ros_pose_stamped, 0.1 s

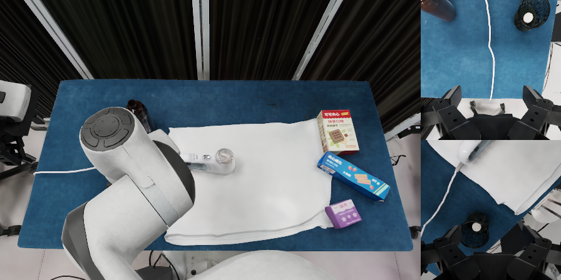R 303 155 226, -6 6 -100, -72 -70 0, 85. L 391 411 296, 0 0 -100, -100 -7 0, 85. Camera 191 -2 857, 37 2 -93, 6 -100 0
right_pose: {position: {x: 0.3029, y: 0.1551, z: 0.2264}, orientation: {x: -0.921, y: 0.389, z: 0.038, w: 0.016}}
right_gripper: {position: 0.0847}
left_pose: {position: {x: 0.3911, y: 0.4107, z: 0.2964}, orientation: {x: -0.730, y: 0.683, z: 0.001, w: 0.000}}
left_gripper: {position: 0.0848}

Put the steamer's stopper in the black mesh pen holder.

finished: true
